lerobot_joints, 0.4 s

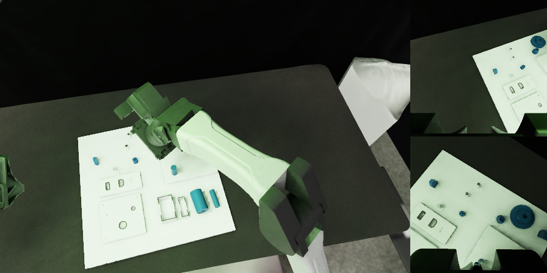R joints 36 119 108 -48 0 0, 397 36 126, 41 30 -86, 58 -81 0, 9. L joints 28 84 81 -55 32 38, 326 349 207, 64 -25 -73, -34 -94 3, 35. Camera 14 -4 827, 50 -9 -86, -19 -98 0
{"right_j1.pos": 36.1, "right_j2.pos": 119.5, "right_j3.pos": 108.3, "right_j4.pos": -47.9, "right_j5.pos": 0.1, "right_j6.pos": 0.1, "right_grip.pos": 13, "left_j1.pos": 28.0, "left_j2.pos": 84.2, "left_j3.pos": 80.6, "left_j4.pos": -54.7, "left_j5.pos": 31.6, "left_j6.pos": 38.3, "left_grip.pos": 47}

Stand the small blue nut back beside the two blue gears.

{"right_j1.pos": 28.8, "right_j2.pos": 128.9, "right_j3.pos": 119.4, "right_j4.pos": -56.7, "right_j5.pos": 0.0, "right_j6.pos": 0.2, "right_grip.pos": 0, "left_j1.pos": 28.0, "left_j2.pos": 84.2, "left_j3.pos": 80.6, "left_j4.pos": -54.7, "left_j5.pos": 31.6, "left_j6.pos": 38.3, "left_grip.pos": 46}
